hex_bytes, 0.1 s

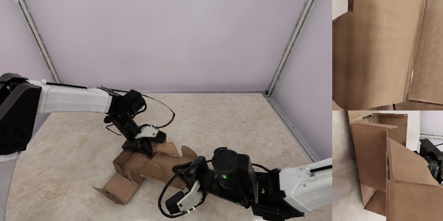R 30 465 283, -74 41 54, -35 -91 21, 1. L -60 527 388, 54 81 -23, -36 -3 -93, 1. Camera 580, 0 65 76, 100 0 0

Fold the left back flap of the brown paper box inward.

7FD801802800800800FFF8008008007FF80080BFFF
